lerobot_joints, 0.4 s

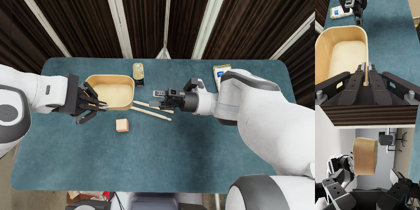R joints 8 21 -10 -130 92 75 -106, 470 3 290, -8 98 18, -1 18 -98, 85. L joints -4 -30 7 -150 -38 124 67, 411 161 331, 17 -56 -81, -98 -8 -16, 4. Camera 234 -35 860, 35 3 -94, 9 -100 0
{"right_j1.pos": 7.8, "right_j2.pos": 21.0, "right_j3.pos": -9.7, "right_j4.pos": -130.3, "right_j5.pos": 91.6, "right_j6.pos": 74.9, "right_j7.pos": -105.9, "right_grip.pos": 100, "left_j1.pos": -4.4, "left_j2.pos": -30.1, "left_j3.pos": 7.0, "left_j4.pos": -150.4, "left_j5.pos": -38.5, "left_j6.pos": 124.0, "left_j7.pos": 66.7, "left_grip.pos": 5}

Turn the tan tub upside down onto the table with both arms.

{"right_j1.pos": 7.0, "right_j2.pos": 22.3, "right_j3.pos": -8.7, "right_j4.pos": -130.0, "right_j5.pos": 93.3, "right_j6.pos": 72.1, "right_j7.pos": -106.0, "right_grip.pos": 100, "left_j1.pos": -4.2, "left_j2.pos": -31.3, "left_j3.pos": 6.6, "left_j4.pos": -150.8, "left_j5.pos": -38.1, "left_j6.pos": 123.4, "left_j7.pos": 65.8, "left_grip.pos": 0}
